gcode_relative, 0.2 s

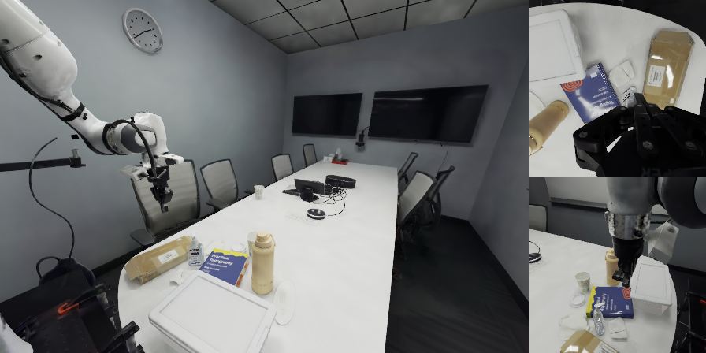R 437 118 339, -1 -7 -100, 4 100 -7, 0. Camera 112 -557 668, 80 53 -28, 56 -83 2

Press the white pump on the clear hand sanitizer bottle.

G91 G1 X19.7 Y1.1 Z-17.7 A0.9 B0.1 C0.4 S0.1
